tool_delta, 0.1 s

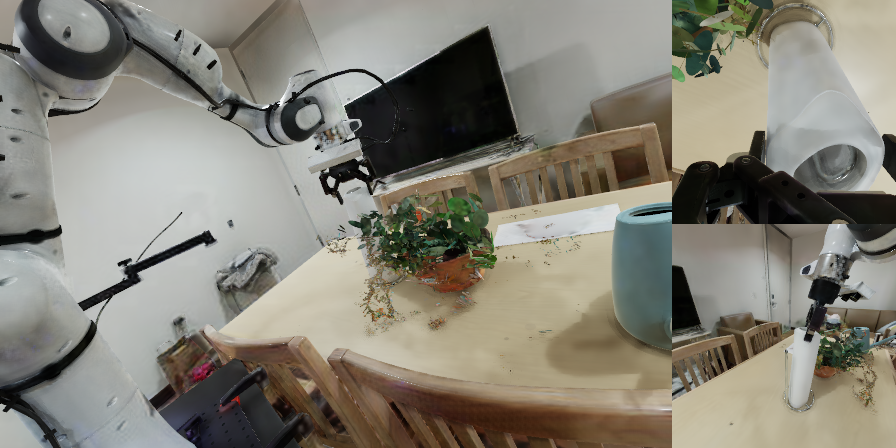R -5 155 898, 1 96 27, -98 -5 21, 80. Camera 418, -9 21 97, 91 40 0

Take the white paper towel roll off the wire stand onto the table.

R499499501500500500460
